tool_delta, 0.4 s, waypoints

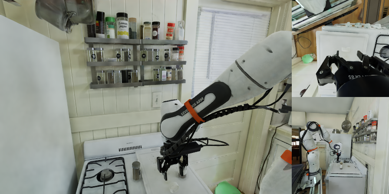R 123 494 536, 7 98 -16, -96 2 -29, 74. Camera 638, 0 23 97, 100 0 0

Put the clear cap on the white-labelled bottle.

R496496509497500505501
